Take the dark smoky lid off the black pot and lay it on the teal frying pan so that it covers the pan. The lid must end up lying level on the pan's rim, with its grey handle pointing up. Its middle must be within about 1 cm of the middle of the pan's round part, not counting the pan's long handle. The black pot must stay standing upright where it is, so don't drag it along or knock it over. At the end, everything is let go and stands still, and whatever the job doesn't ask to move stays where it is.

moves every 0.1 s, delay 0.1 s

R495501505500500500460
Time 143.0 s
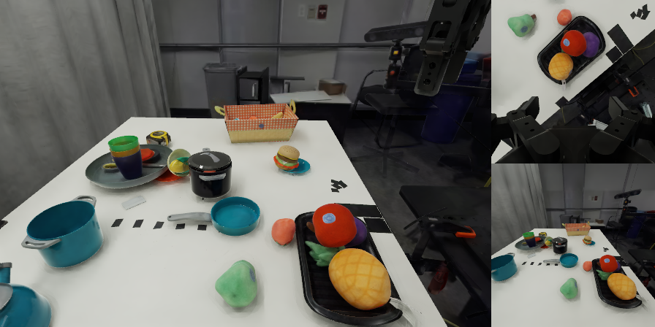C530 R557522329499600498572502569085

R490502509500500500460
R475505522500500500460
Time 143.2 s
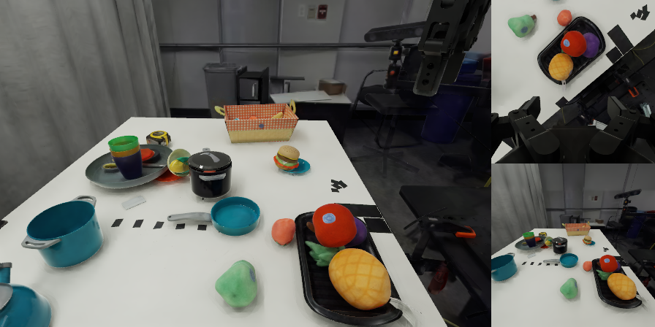C530 R556522330499600498572502569074

R465507531500499500469
R453511542500499500484
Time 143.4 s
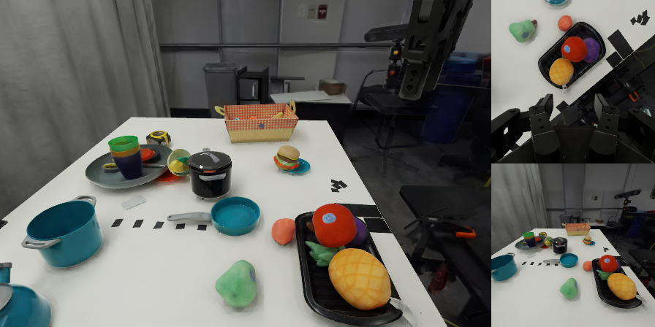C530 R552523334499600499572502569046

R449513546500499499495
R446517549
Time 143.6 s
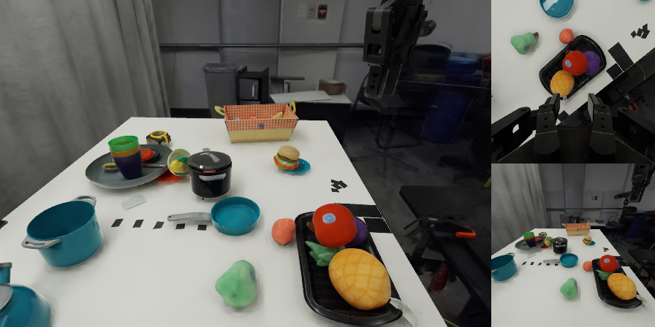C530 R543525342499600499571502570036

R446518549500499499500
R447522548500498500500
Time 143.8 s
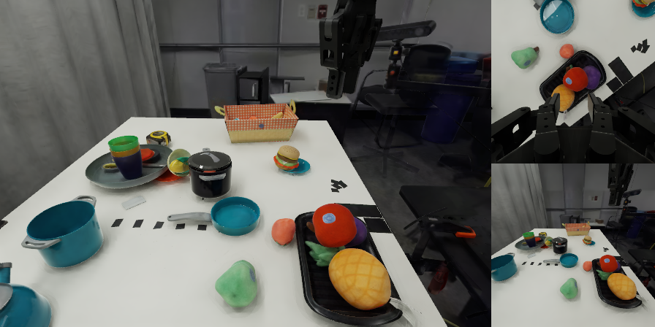C530 R533527351499600499571501570036

R447522548
R448525547500498500500
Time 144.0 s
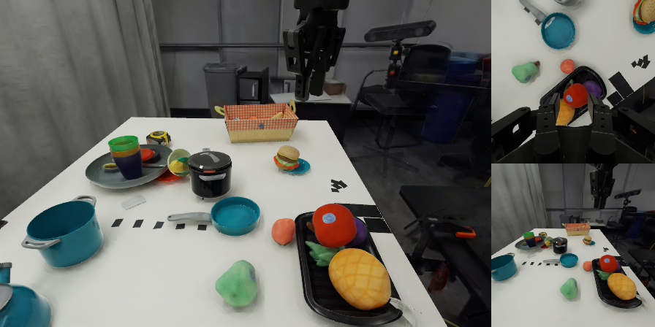C530 R524531359499600499570501571036

R448526547
R449530546501498499500
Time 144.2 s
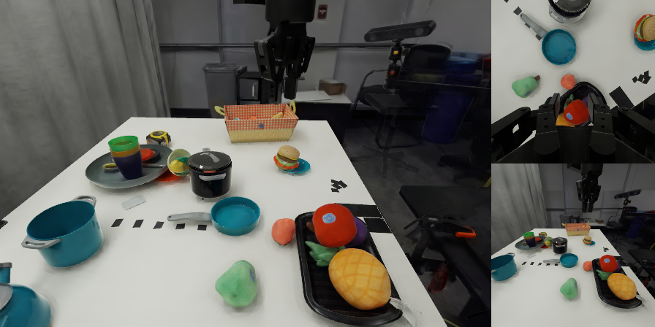C530 R514535368499600499570502572036

R449531546
R451535545
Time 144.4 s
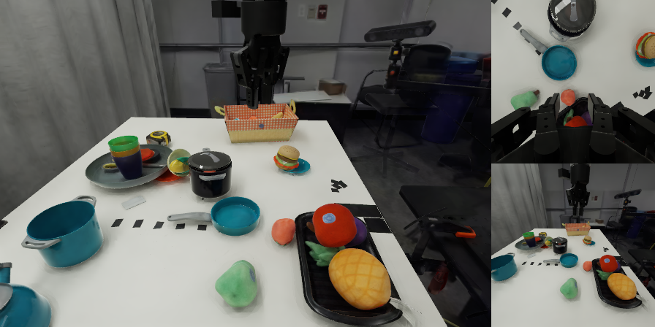C530 R505540376499600500569501572036

R452537545500499499500
R455540542
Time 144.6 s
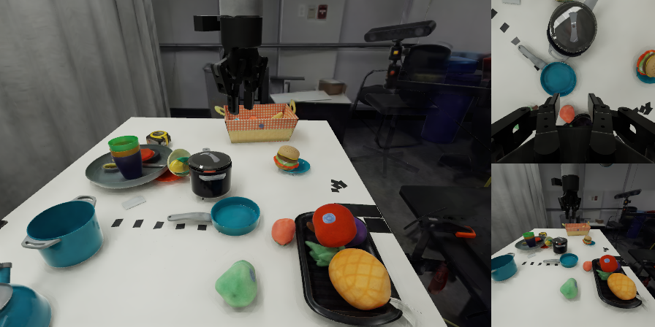C530 R496546385499600500569500573036

R458542539
R467539530500499500500
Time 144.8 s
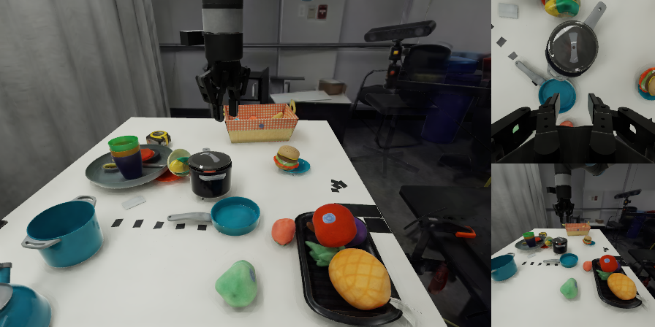C530 R488553392500600500568500573036

R475536524
R485526515
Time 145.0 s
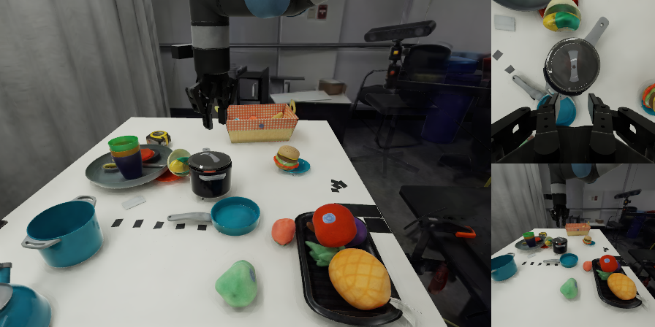C530 R482559398500600500567500574036

R491519510
R497510504
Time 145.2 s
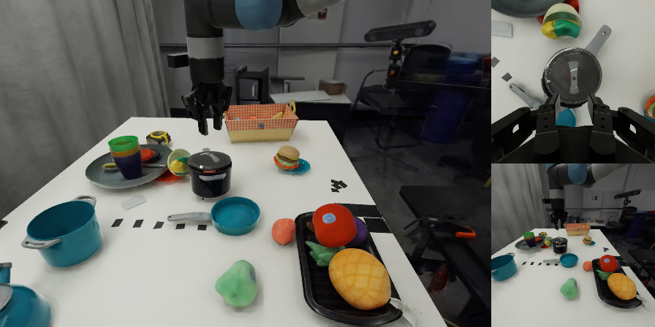C530 R479563400500600500567500574036

R499506502
R501503501
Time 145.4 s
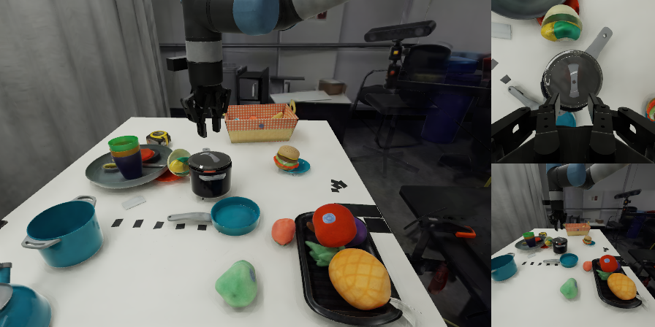C530 R478565401500600500567500574036

R501503501
R501503501
R501503501
R501502500
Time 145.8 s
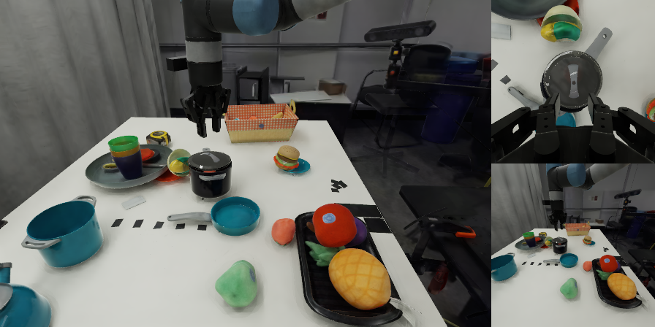C530 R478565401500600500567500574036

hold
hold
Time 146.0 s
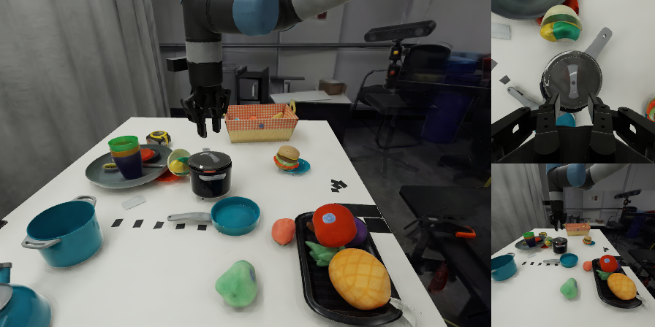C530 R478565401500600500567500574036

hold
R499505502499499500500
R496510503
R495520504497499500500
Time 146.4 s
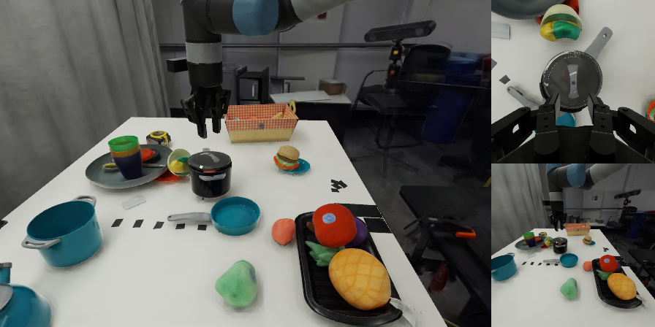C530 R478566401500600500567500574036

R495527503496499501500
R497528502496499501500
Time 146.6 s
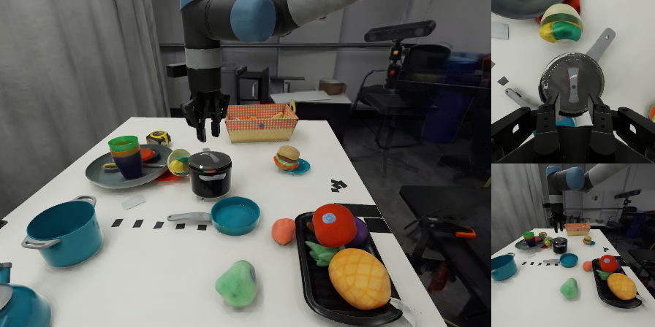C530 R477570402500600498566502575036

R498525501496499501500
R500520500
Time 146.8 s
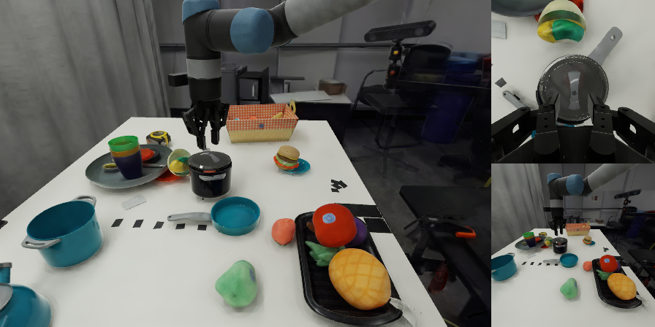C530 R477575402499600495566504575036

R500517500498499501500
R500511500
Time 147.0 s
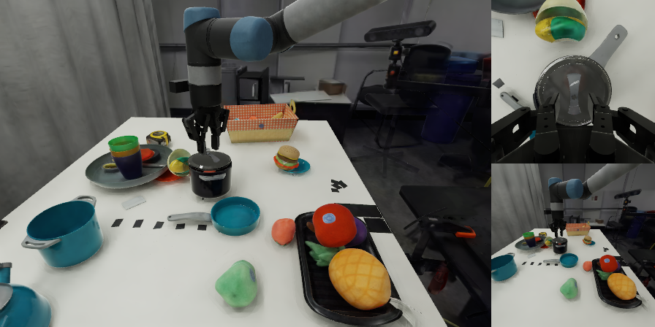C530 R477578402499600493566506575036

R500508500
R500505500
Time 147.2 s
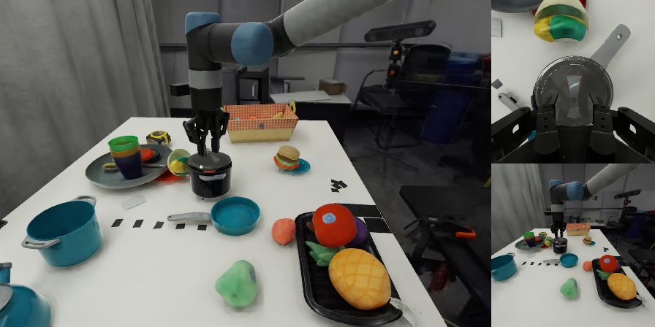C530 R477580402498600493565506576036

R501503500
hold
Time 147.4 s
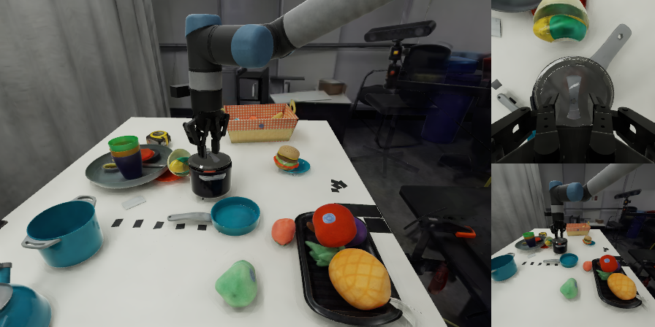C530 R477581402498600493565506576036

hold
hold
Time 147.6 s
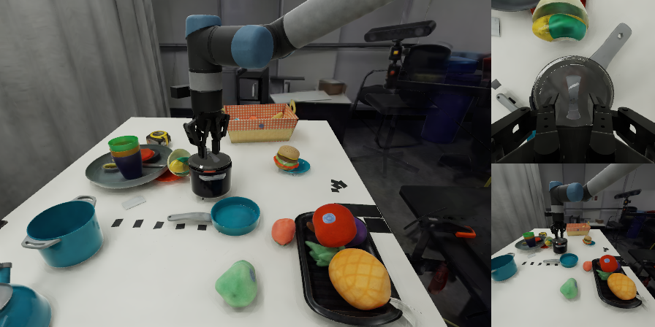C530 R477581402498600493565506576036

hold
R500500500500500500464
R500500500500500500464
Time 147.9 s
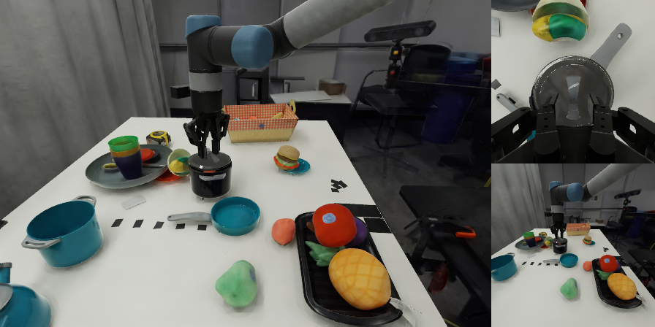C530 R477581402498600493565506576034

R500499500500500500467
R500499500500500500482
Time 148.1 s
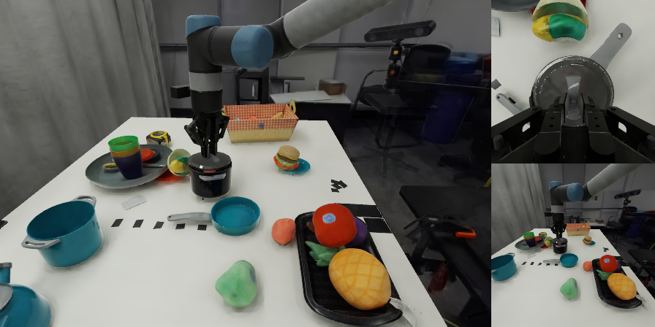C530 R477581402498600493565506576015

R500499500500500500488
R500499500500500500488
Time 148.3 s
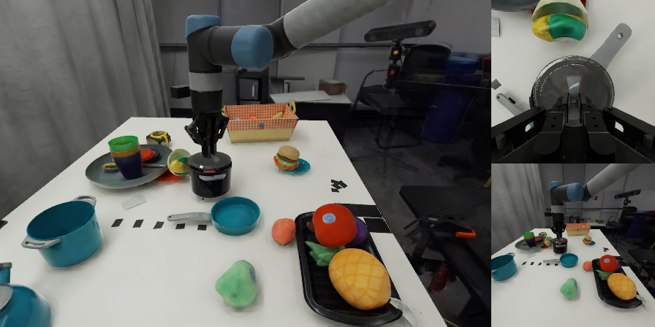C530 R477581402498600493565506576012

R500494499500500500488
R500489499
R505479490
R510472482502500500490
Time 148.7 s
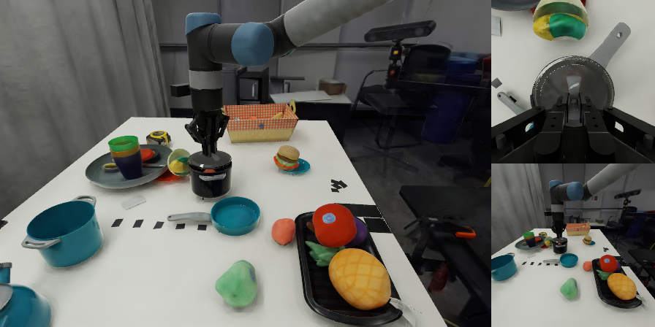C530 R477580402499600493565506576012

R521476463
R528486450504500500490
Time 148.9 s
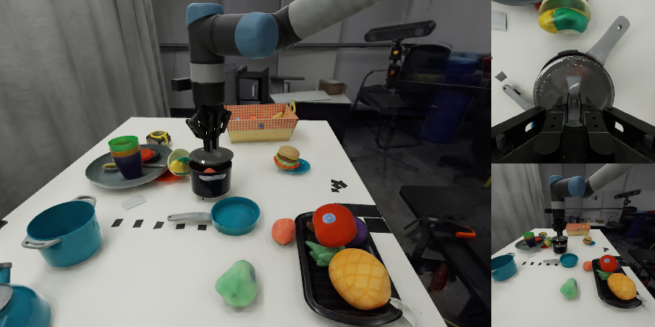C530 R480575398499600494565506576012

R533497440504500499490
R533501440504500499490
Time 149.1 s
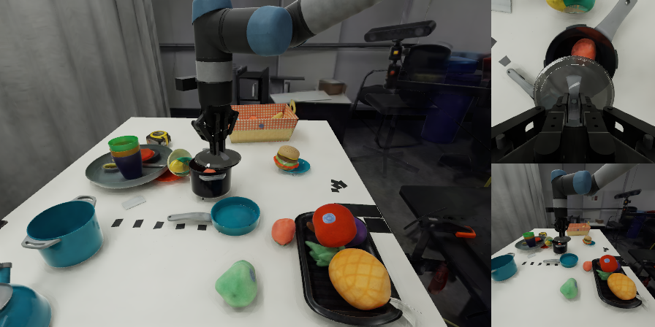C530 R485574389499600495565504576012

R528505448503500499490
R524507456
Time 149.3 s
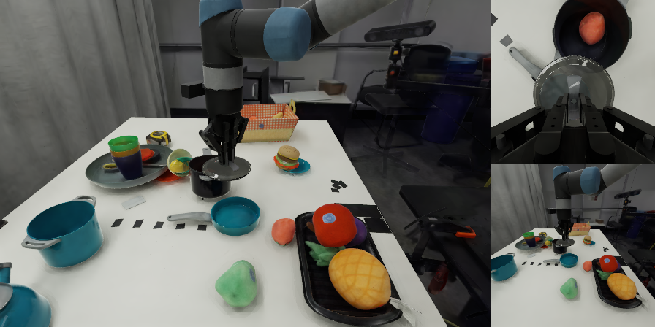C530 R491574378501600498565501576012

R515507472502500500490
R510506481
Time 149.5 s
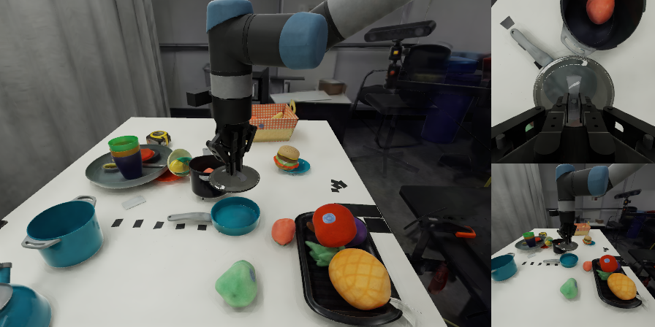C530 R495576371501600499565500576012

R503502492
R501499496
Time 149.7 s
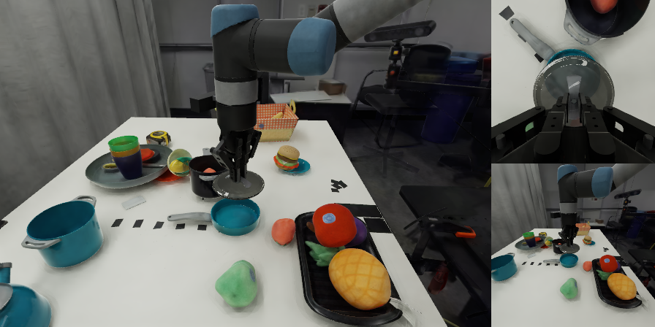C530 R497578368501600499565500576012

R499497499
R499497499
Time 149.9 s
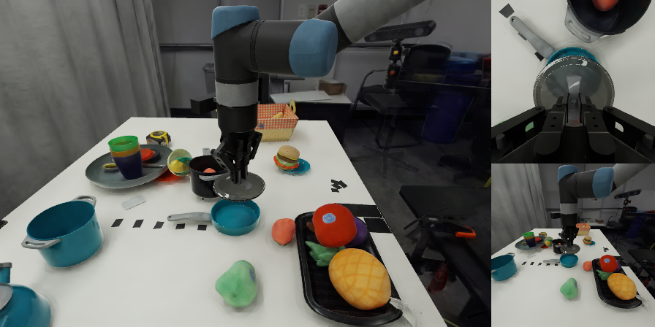C530 R497578368501600499565500576012

R499498499
R499498499
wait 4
R497505502
R494511505
R494525505
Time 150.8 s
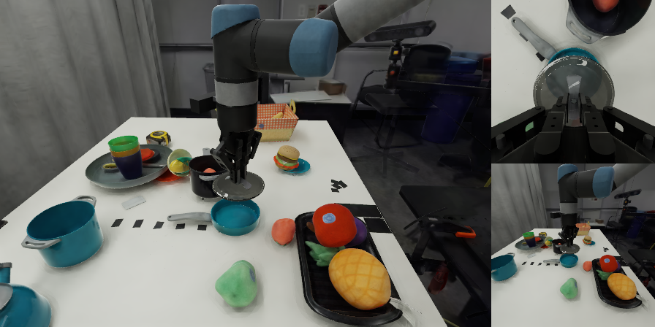C530 R496578368501600500565500576012

R496535504
R498538502
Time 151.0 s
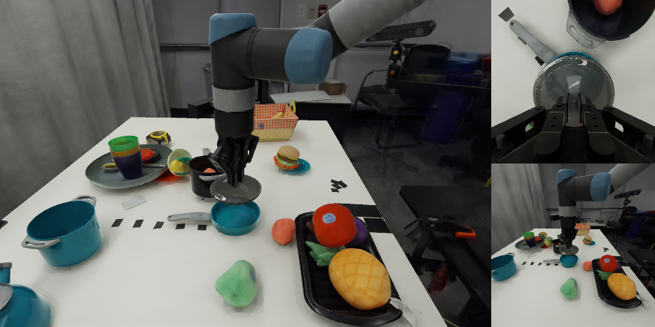C530 R495582368500600500565500576012

R500535502
R501528501
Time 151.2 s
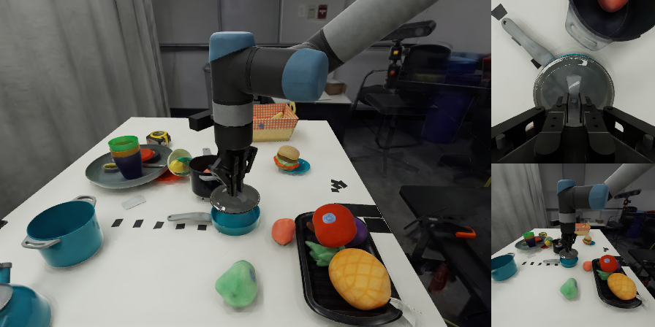C530 R494588369500600500565500576012

R502525500
R502517500
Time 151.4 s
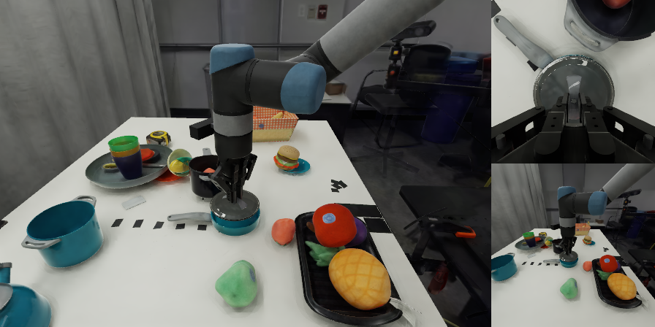C530 R494592369500600500565500576012

R502514500
R502508500
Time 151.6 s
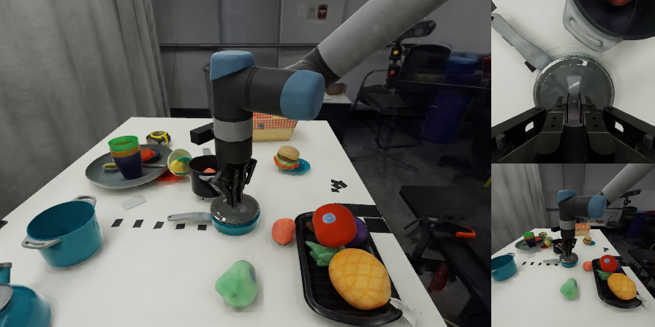C530 R494594369500600500565500576012

R502507500
R502505500
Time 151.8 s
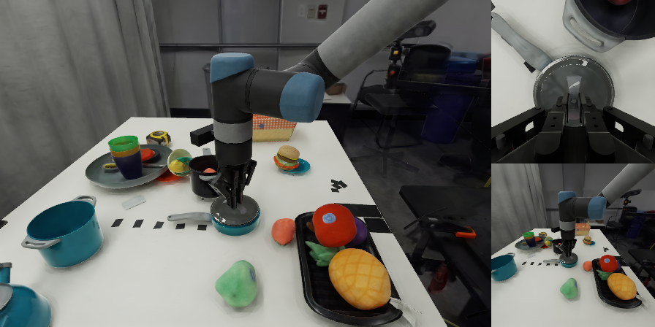C530 R494595369500600500565500576012

R502505500
R502505500
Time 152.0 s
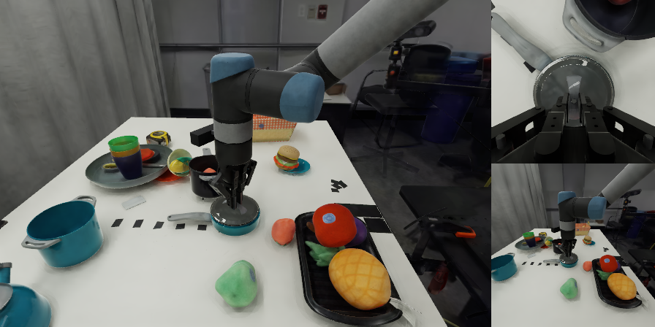C530 R494595369500600500565500576012

R501503500
hold
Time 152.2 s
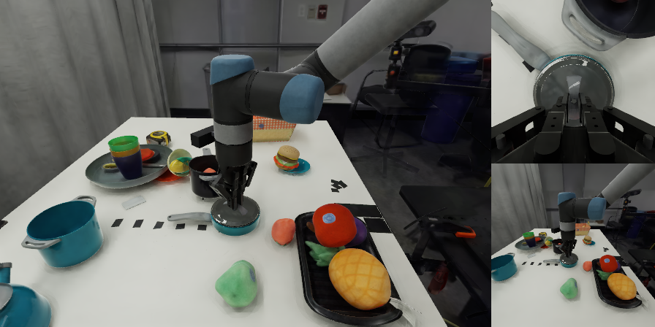C530 R494596369500600500565500576012

hold
hold
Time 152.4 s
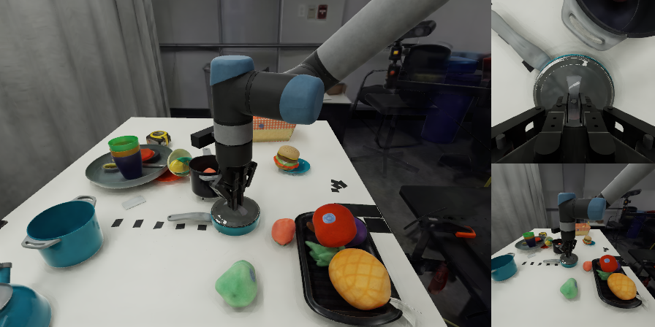C530 R494596369501600500565500576012

hold
R500500500500500500539
R500500500500500500539
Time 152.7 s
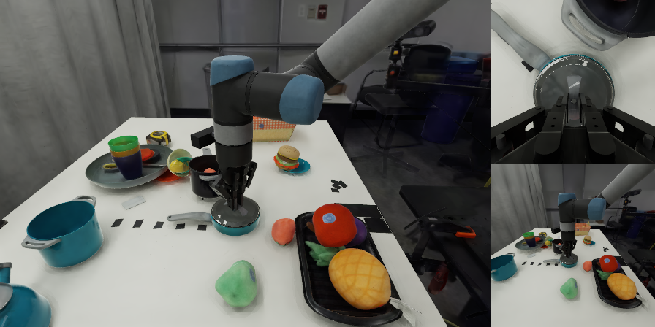C530 R494596369501600500565500576012

R500499500500500500539
R500499500500500500527
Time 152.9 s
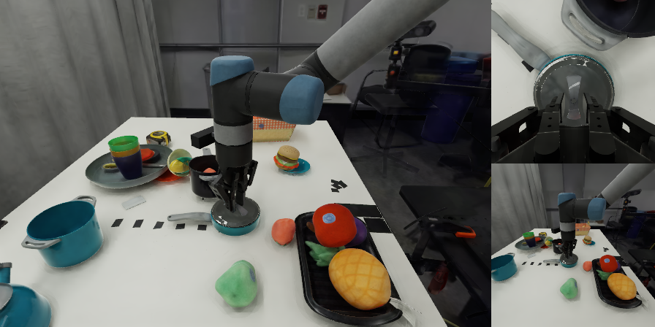C530 R494596369501600500565500576030

R500492500500500500515
R500486501
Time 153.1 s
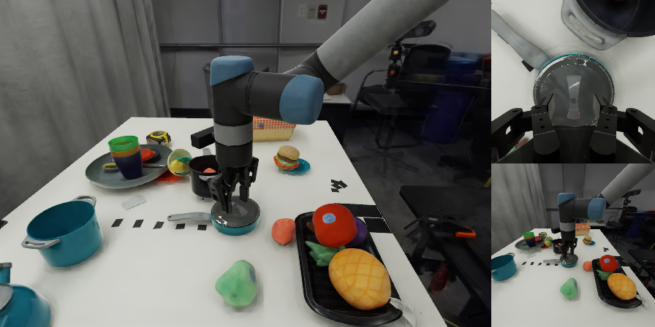C530 R495596369501600499565500576049

R500469501
R499457501
